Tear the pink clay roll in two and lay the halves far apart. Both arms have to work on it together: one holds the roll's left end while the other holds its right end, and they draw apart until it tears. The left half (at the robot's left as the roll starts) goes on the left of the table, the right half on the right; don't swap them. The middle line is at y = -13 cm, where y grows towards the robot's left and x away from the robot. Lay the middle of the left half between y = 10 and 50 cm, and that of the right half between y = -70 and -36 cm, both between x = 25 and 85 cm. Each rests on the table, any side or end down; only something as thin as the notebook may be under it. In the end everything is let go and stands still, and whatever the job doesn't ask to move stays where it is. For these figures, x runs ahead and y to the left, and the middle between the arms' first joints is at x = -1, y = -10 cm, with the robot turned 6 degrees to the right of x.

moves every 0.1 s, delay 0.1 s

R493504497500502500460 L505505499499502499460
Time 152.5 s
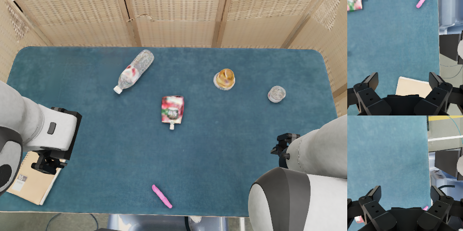C569 R556643267500600502484502401083e539560149 L429643285499600502485502401083e415560166

R486508494500504501460 L509511499499504498460
R474515489501506502463 L517520498498506495463
R468519487502507502472 L521525498497507494473
R462524484502509502482 L525529496496509493482
R458526483502510503491 L527531497497510493492
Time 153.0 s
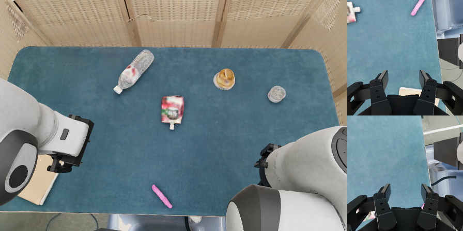C569 R541652261497600503471502404045e539563144 L439654283508600496472498404045e413558172

R458527483502510503500 L528533496497510492500
R459527484502510503500 L527533496496510492500
R459528485502510503500 L526533496496510492500
R459529485502510503500 L526533496496510493500
R460531485502510502500 L525534494496510493500
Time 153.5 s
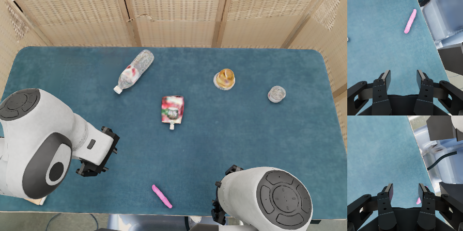C569 R519667254492599507454503411045e539566140 L452671279519597486454496411045e413554187

R461532486502510502500 L526533494496510492500
R462534488501510503500 L524533495497510492500
R462535489501511503500 L523534493497510492500
R465538491502511503500e458496511 L523536492496510493500
R467539492502510502500e468488527 L522536492496510492500
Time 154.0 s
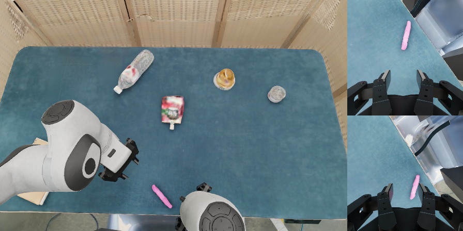C569 R502683248490599511439503421045e536563147 L463687274527593475439497421045e418552203

R472539495501508503500 L519532494497509493500
R476536498501508503500 L516528494497508494500
R485530501501507502500 L512521494498506495500
R490524501501505501500 L510518496498504496500
R494516502501503502500 L505512497499503497500
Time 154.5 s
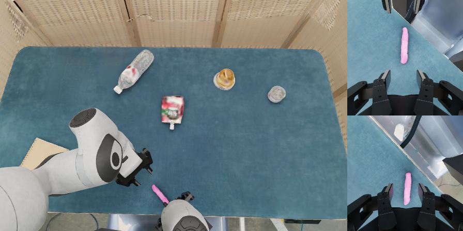C569 R492700247488598515428502430045e527555170 L470701270532588466428499431045e427554219

R496512502500502501500 L504509498499502498500
R498505501e496500512 L503504500
R498500500e496501499 L502501500
R499499499
hold
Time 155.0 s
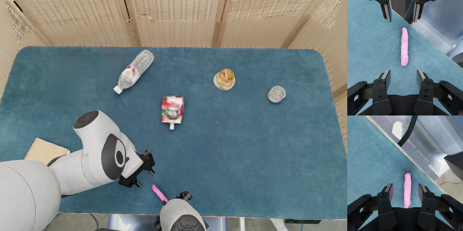C569 R491702247488598515428501431045e526554181 L471703270533588465427500431045e430554222

hold
hold
R496509501 L507505492
R493516502 L513509486500501500500
R493514504 L511509488
R496511505500501501500 L506511495
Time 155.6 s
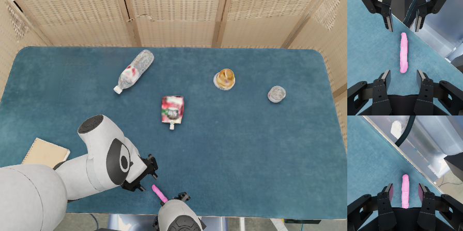C569 R489707248487598514427501431045e527554194 L475705265532588465427500432045e432555223

R498509502 L503511497
R497512500 L505514495
R499511502 L505512496
R498507502 L504508498
R496504501 L502506499
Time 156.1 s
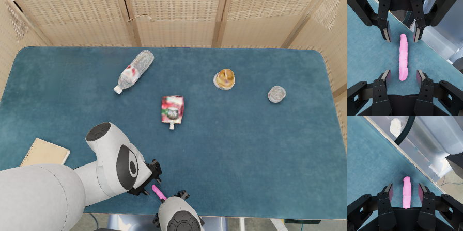C569 R488712249487598515427501432045e527556208 L476710263532588465427500432045e436556226

R498505502 L503506499501501500500
R499506502 L503507499
R498507501500501500500 L503508498
R498505501 L502507498
R498503501 L501504500
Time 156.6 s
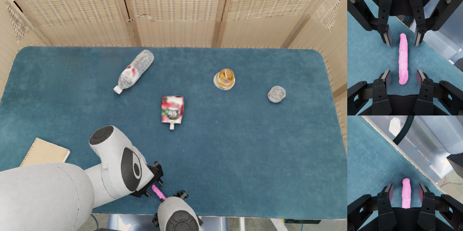C569 R488714249488598515426501433045e526558212 L478713262532588465426500433045e437557227

hold
hold
hold
hold
R499500501501500500460 L499501500500500500460
R499500501501500500460 L500501500500500500460
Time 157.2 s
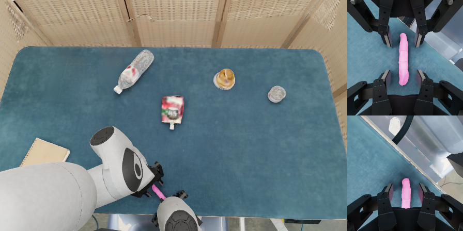C569 R488714249488598515426501433042e526558212 L478713262532588465426500433042e438558228

R499500500500500500460 L500500501500500500460
R501499500500500500467 L499498501500500500467e499499499
R502499500499500500477e501499497 L500499499499501501477
R501499499499500500485 L499499499500500501484
R501499499500500500486 L500499499500500500484
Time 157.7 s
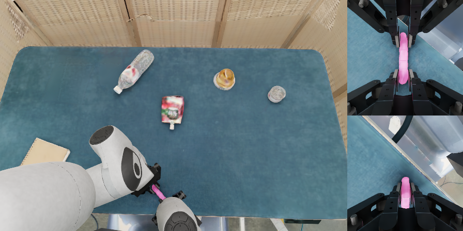C569 R488714249487598515427501432014e526558212 L477713263532588465426500433016e438558228

R501500499500500500486 L499499499500500500484
hold
hold
hold
hold
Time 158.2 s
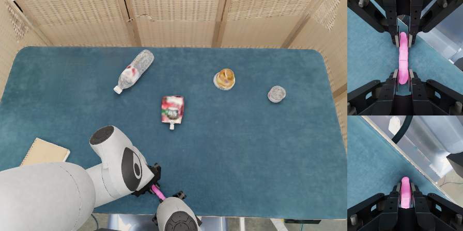C569 R488714249487598515427501432014e526557210 L477713262532588465426500433016e437557227

R502496499 L499496500
R503493499 L499493501
R505489497 L497489503
R506489494 L495489504
R507488492 L493489507
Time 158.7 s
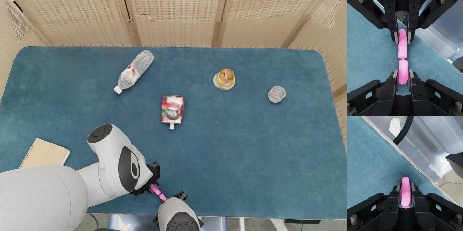C569 R489711248488598515426501432014e527555204 L476709264531588465426500433016e435556225

R507489491 L491490509
R504491491 L492493507
R502493493 L495496506
R503496495 L497497504
R504496495 L497497505
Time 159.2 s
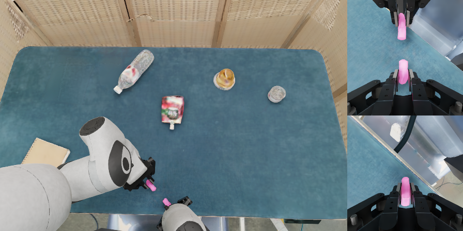C569 R493707244488598515426501432014e526553190 L472706267531588465426500433016e432555223

R501496497 L497497504
R500498498e504499496 L499499502
Re504499505
hold
hold
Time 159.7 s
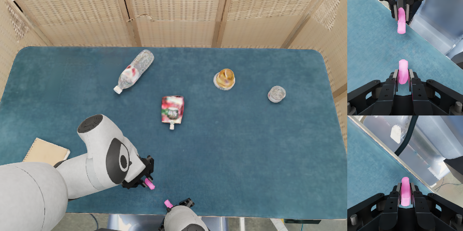C569 R494706243487598515426501432014e526553187 L472705268531588465426500433016e431555223

R498499500
hold
hold
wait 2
R506499505 L495499503
R513498511 L489498505
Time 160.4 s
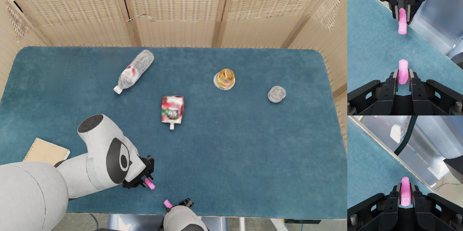C569 R495706245487598515426501432014e527553187 L471705268531588465426499433016e430555223

R525497520 L479497509
R531497525 L475495510
R537497530 L470494512
R538497531 L468494513
R540497533 L466496514
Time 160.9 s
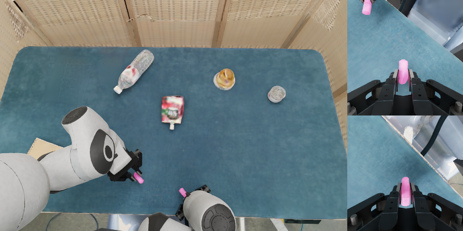C569 R513704258488598515426501432014e530553190 L457703275532588465426500432016e427555224

R540497534 L467497514
R539499533 L468498514
R539500533 L468499514
R539501533 L467499514
R540501534 L467499514
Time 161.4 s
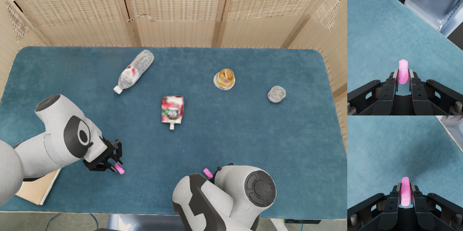C569 R532703273488598516426501432014e536553199 L442702282532588465426500432016e424556228

R539502534 L467501514
R540503534 L468502514
R539504533 L468505514
R539506533 L468506514
R533509529 L474510512
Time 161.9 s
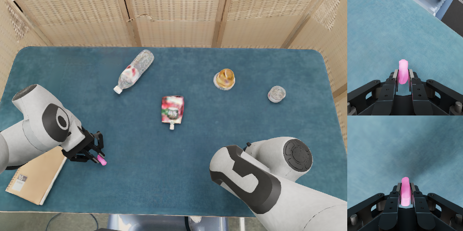C569 R553704289488598515426501432014e548556211 L425704290531588465426500432016e423558235

R528512525 L480513509
R517515516 L491515505
R511517510 L496515503
R505516504 L500511501
R502513503 L500508501
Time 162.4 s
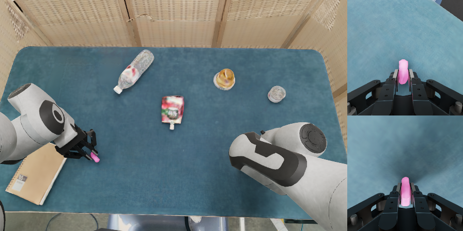C569 R563711296487598515427501432014e558560221 L419711292531588464426499433016e424562243

R500508502 L500505501
R500506502 L500504501
R501504501 L500502501
R501503501
R500502501
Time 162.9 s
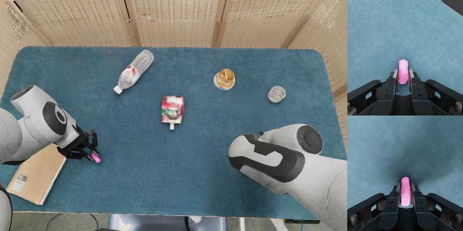C569 R563713296487598515426501432014e560562223 L419712293531588464426499433016e424563244

R500502501
R500502501
R501502501
R500501501
hold
hold
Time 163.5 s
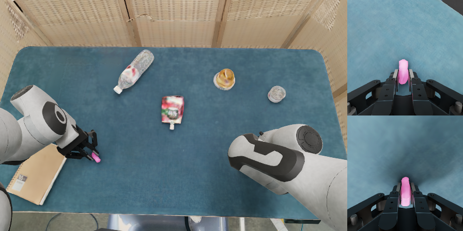C569 R563713296487598515427501432014e560562224 L419712293531588465426499433016e424563244

R500500500500500500531 L500500500500500500529
R500499500500500500531 L500499500500500500529
R500498500500500500531 L500498500500500500529
R500497500500500500521 L500497500500500500520
R500489500500500500513 L500489500500500500511
